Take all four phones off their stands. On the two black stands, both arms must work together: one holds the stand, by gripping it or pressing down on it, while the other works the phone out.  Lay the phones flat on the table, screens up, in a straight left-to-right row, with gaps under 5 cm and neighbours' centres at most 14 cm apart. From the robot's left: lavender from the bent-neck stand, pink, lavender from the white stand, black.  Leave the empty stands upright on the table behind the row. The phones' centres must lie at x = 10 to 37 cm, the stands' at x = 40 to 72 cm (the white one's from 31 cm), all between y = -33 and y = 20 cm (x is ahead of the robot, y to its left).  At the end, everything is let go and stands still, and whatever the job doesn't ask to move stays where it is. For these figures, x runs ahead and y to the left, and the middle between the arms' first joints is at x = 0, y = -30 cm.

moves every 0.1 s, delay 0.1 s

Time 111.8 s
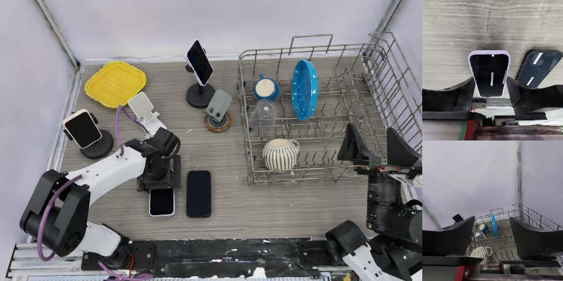C560 R579640340506455589598520504087 L453729340497598519600502506076

L510505502498504498490
L510504503498504498490
L511503505499504497490
L512500506500504497490
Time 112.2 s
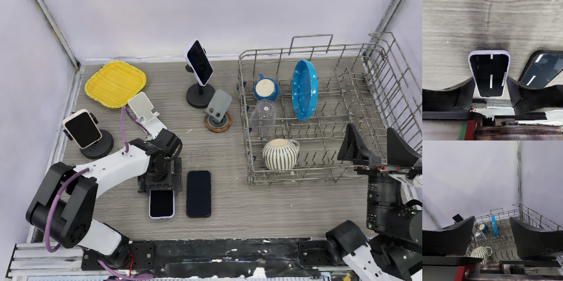C560 R579640340506455589598520504087 L453732340495599514600504506076

L512498506501504496490
L511496505502504496490
L511496504502504496490
L510496504501504496490
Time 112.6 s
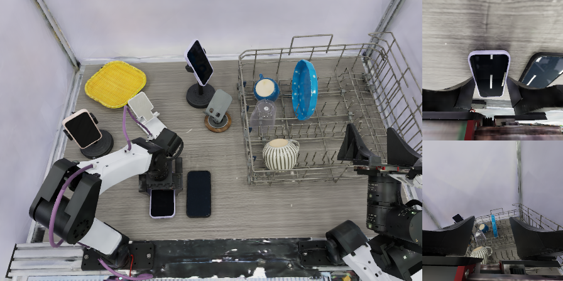C560 R579640340506455589598520504087 L453733340494599514600505505076

L510496503501504496490
L509496503501503496490
L507497502501502497490
L504498501
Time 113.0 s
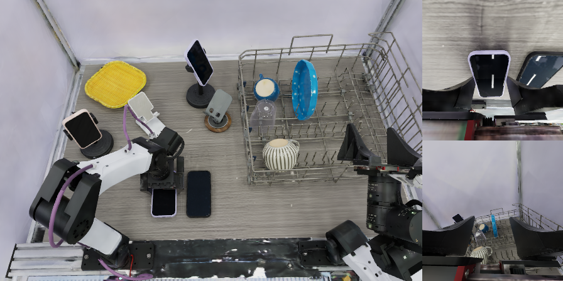C560 R579640340506455589598520504087 L455732341497599514600502503076

L502498501
L501498501
hold
hold
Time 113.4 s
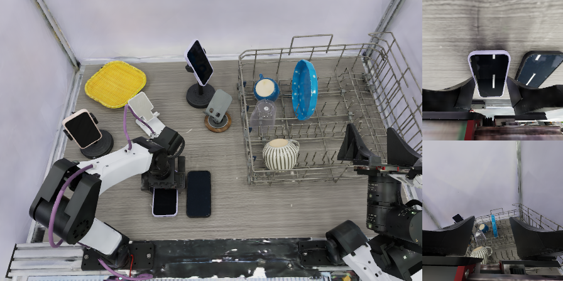C560 R579640340506455589598520504087 L456732341498599514600501502076

hold
L500499500501500500514
L500499500501500500511
L499499500501500500511
hold
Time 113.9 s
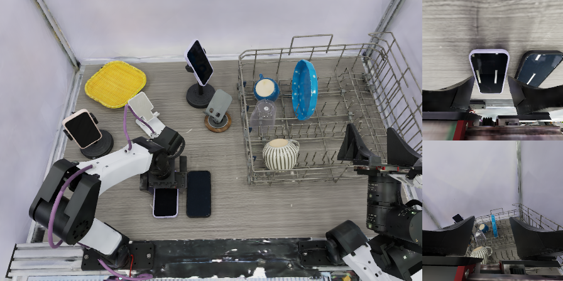C560 R579640340506455589598520504087 L456732341499599515600501502085

hold
L498502499
L499502499
L499493499502500499500
L499483499505500497500
L499470499510500494500
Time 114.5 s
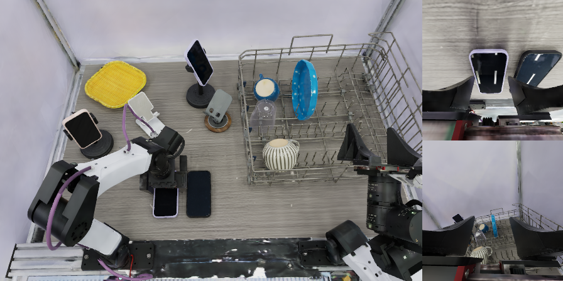C560 R579640340506455589598520504087 L456731342500599517600500502086

L498463497512500492500
L490463497512498497500
L481467498511496503500
L471478501512492509500
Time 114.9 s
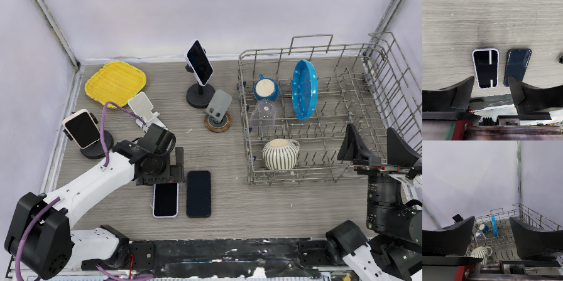C560 R579640340506455589598520504087 L457717343509594534599490501086

L465483508516489511500
L460487513521487511500
L456492515522485511500
L451497516522483510500
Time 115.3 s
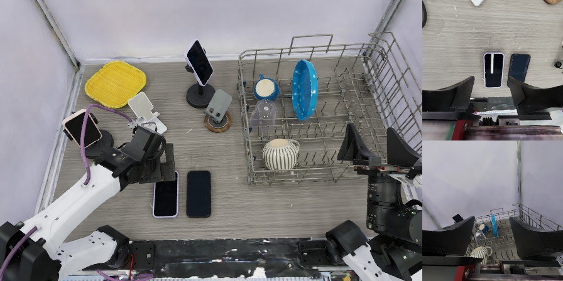C560 R579640340506455589598520504087 L450710345502586550600494506086

L450496521523483510500
L448494525524483510500
L448492526525484510500
L461494522518489509500
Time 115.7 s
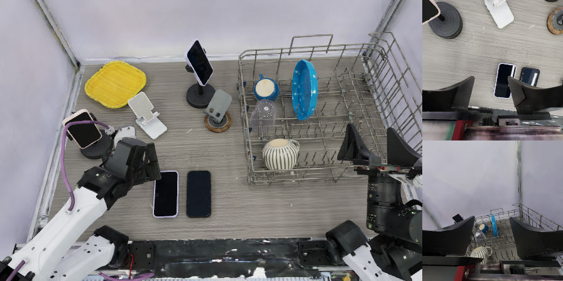C560 R579640340506455589598520504087 L437708348488573567598498520086

L463494523519489510500
L463492526520490511500
L459496527522488512500
L457492529525486512500
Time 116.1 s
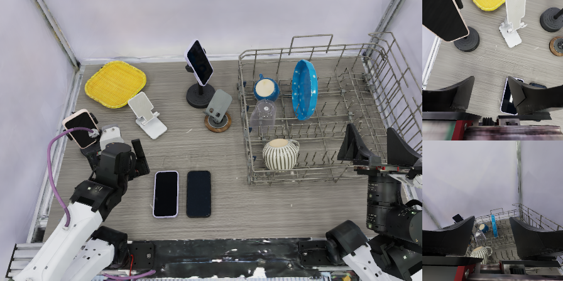C560 R579640340506455589598520504087 L427706353477558578596500529086

L462487531527486512500
L466484530528486512500
L467483527529485510500
L468484522528485509500
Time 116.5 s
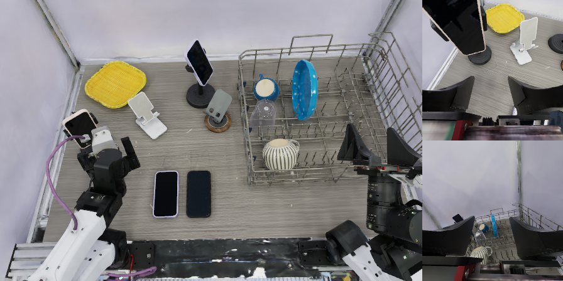C560 R579640340506455589598520504087 L417706359463538585592503539086

L473485516523487506500
L477484513520490504500
L480483511517492503500
L481489508514493502500
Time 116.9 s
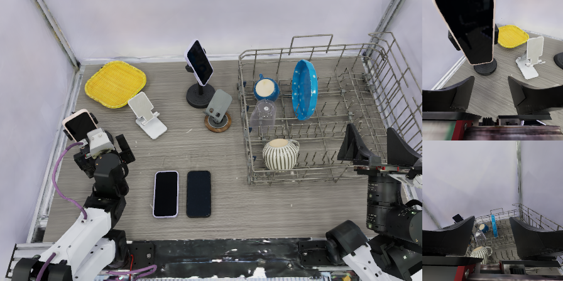C560 R579640340506455589598520504087 L411705364453521586588502548086

L484495505510494502500
L486497504508495501500
L487497503508496501500
L487498503508496501500
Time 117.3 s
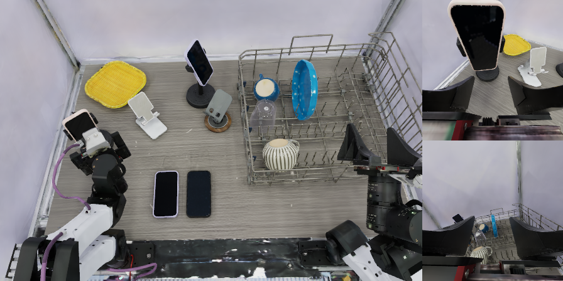C560 R579640340506455589598520504087 L407704366448513585585499552086

L490500501506497501500
L493500500504498501500
L496499498504499501500
L496497497504499500500
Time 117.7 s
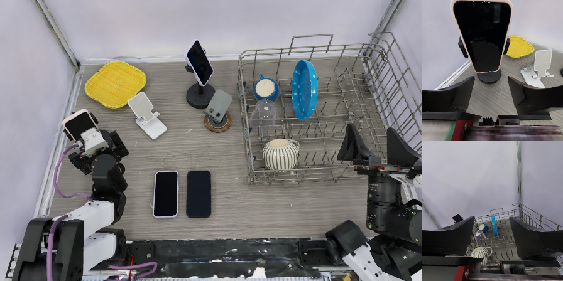C560 R579640340506455589598520504087 L405705367446511583584499554086

L496500496
L496503496
L497503497
L499502499
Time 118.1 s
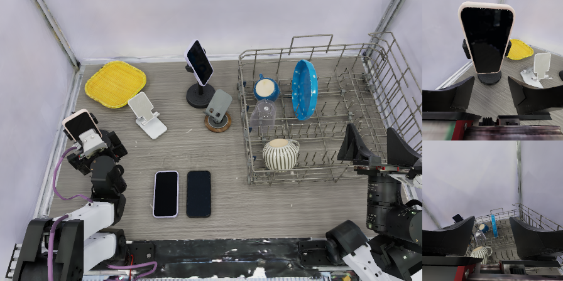C560 R579640340506455589598520504087 L404704367445509583583497555086

hold
L500502500
hold
hold
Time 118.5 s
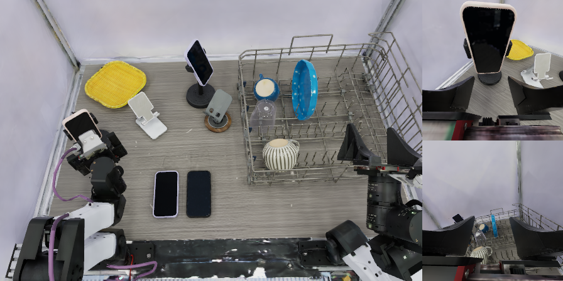C560 R579640340506455589598520504087 L404704367445508583583497555086

hold
hold
L494504507497498500500
L489506514495495501500
L489504515495495501500
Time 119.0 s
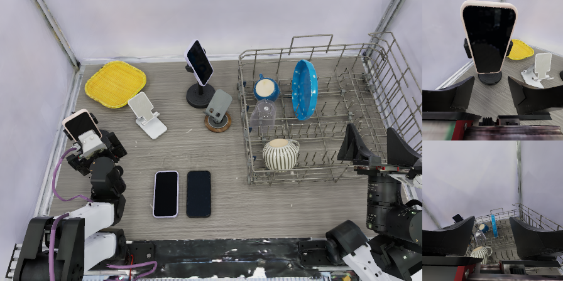C560 R579640340506455589598520504087 L403705366445509583583498556086

L491496519498496500500
L491488517502496500500
L490484517504496500500
L491489516502496500500
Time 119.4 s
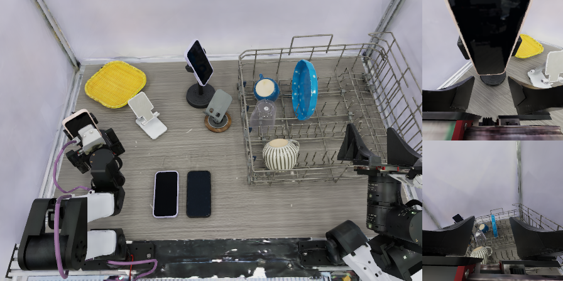C560 R579640340506455589598520504087 L400708370441514580581502559086

L492491514501497500500
L493488514502497500500
L492489513502497500500
L493492513
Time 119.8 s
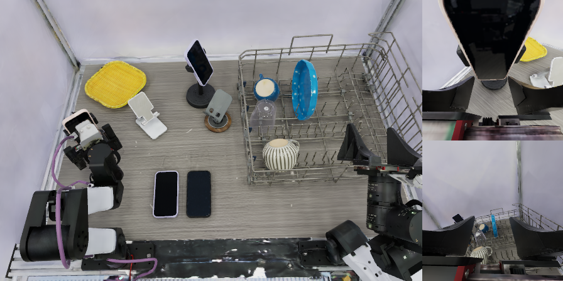C560 R579640340506455589598520504087 L397707372439514578579502561086

L493494513
L495492511501498500500
L497491510
L498490508
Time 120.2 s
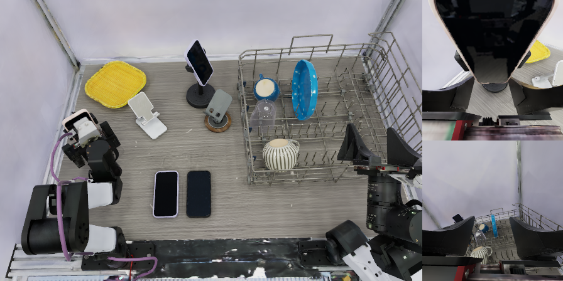C560 R579640340506455589598520504087 L395708374438515577578502563086

L499492507
L499492506
L499492506
L499494505
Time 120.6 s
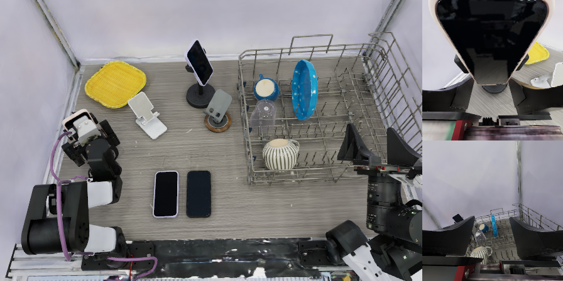C560 R579640340506455589598520504087 L395706375438514577578502563086

L499497502
hold
L499501499
hold
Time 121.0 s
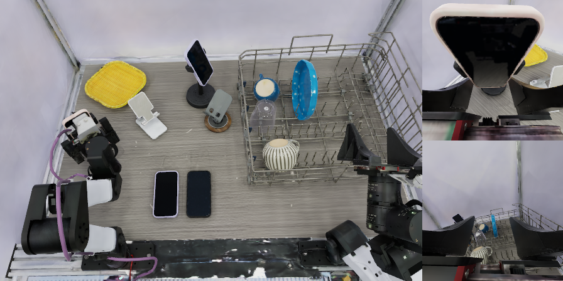C560 R579640340506455589598520504087 L395705376438514577578502563086

hold
hold
hold
hold
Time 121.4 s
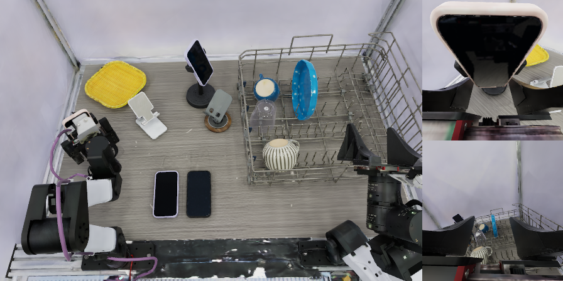C560 R579640340506455589598520504087 L395706376437514576577502563086

L500499501501500500460
L500500501501500500460
L499500500501500500460
L500499500501500500460
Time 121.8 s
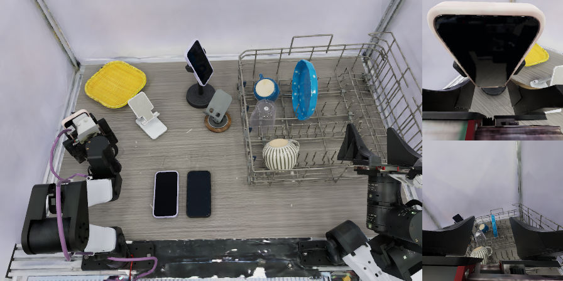C560 R579640340506455589598520504087 L395706376437514576577502563075

L500499500501500500460
hold
hold
L500493500
L500486500
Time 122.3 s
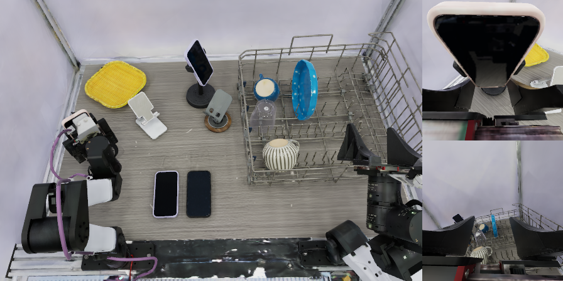C560 R579640340506455589598520504087 L395706376437514576577502563076

L500478500
L500470500
L500471502
L500473504504500500490
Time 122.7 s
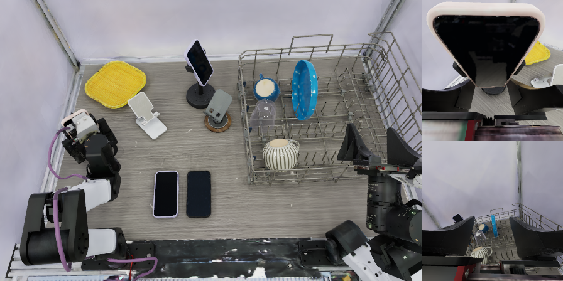C560 R579640340506455589598520504087 L395705374437518576577505563076

L500474507507500500490
L500475507508500500490
L500475507509500500490
L500475506509500500490
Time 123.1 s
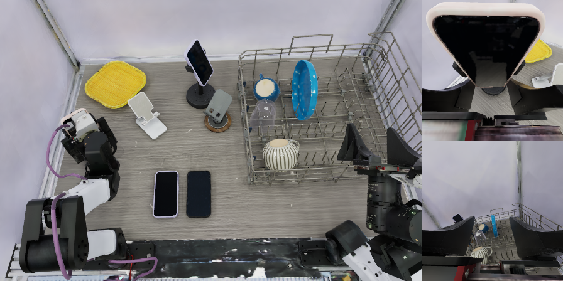C560 R579640340506455589598520504087 L395704374437520575577506563076

L500476506509500500490
L500476507509500500490
L500477508509500500490
L500479508509500501490
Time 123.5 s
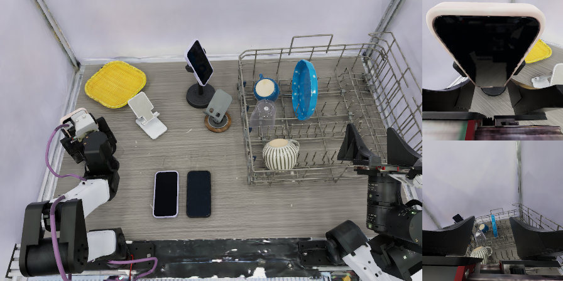C560 R579640340506455589598520504087 L395703374437520575577506563076

L500484506507500500490
L499488504506500500490
L499491502504500500490
L500493502503500500490
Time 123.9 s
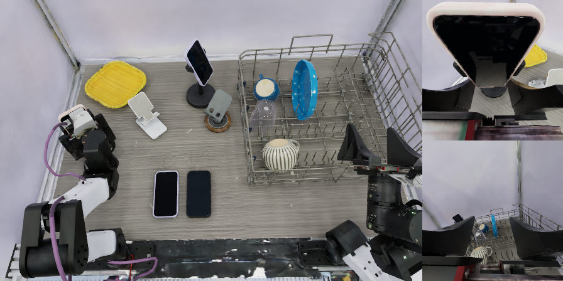C560 R579640340506455589598520504087 L395700375437517576577503563076

L501495501
L500498501
hold
hold
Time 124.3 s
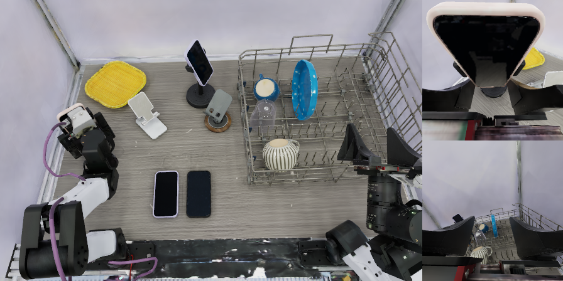C560 R579640340506455589598520504087 L395698376437515576577502563076

hold
hold
R488506508496496498460 L511498496499503500490
R476511516493492496460 L521494492499506499490
R478511516493492496460 L518495492499505499490
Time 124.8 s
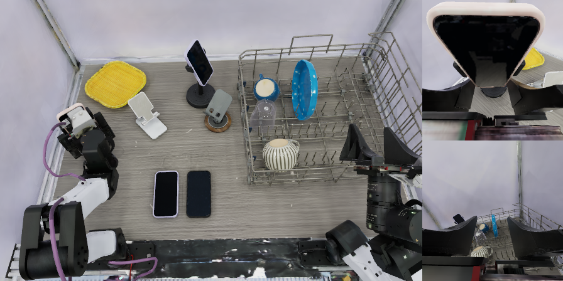C560 R577640341503456590598520506062 L395697376438514577578501563076

R476515519491493495460 L526498487497507498490
R474515519491492495460 L530506483494507498490
R470515518491489495473 L531513480490508498490
R465517519489487495494 L535514477490510498490
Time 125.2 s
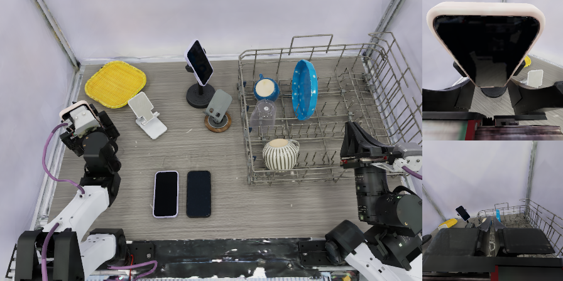C560 R570645347494465594598515511003 L403689374444509582583498556076

R464515517489486496500 L535517473489510498490
R465512514490486498500 L534521472487509499490
R463509513490485498500 L536524472487511500490
R463507513490484499500 L536526472486511502490
